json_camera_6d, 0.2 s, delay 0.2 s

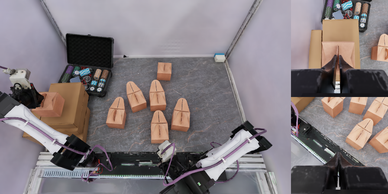R 57 243 688, -52 -40 75, 80 -54 27, 0. L -462 -1 723, -1 -42 91, 100 -2 0, 4. Camera 952, -2 -50 -87
{"right": {"position": [0.057, 0.243, 0.688], "rotation": [-0.304, -0.740, -0.600, 0.795, -0.544, 0.267], "gripper": 0.000}, "left": {"position": [-0.462, -0.001, 0.723], "rotation": [-0.021, -0.908, -0.420, 1.000, -0.025, 0.005], "gripper": 0.004}}

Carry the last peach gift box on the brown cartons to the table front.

{"right": {"position": [0.057, 0.243, 0.688], "rotation": [-0.304, -0.739, -0.601, 0.796, -0.544, 0.267], "gripper": 0.000}, "left": {"position": [-0.461, 0.000, 0.721], "rotation": [-0.051, -0.921, -0.387, 0.999, -0.052, -0.008], "gripper": 0.000}}
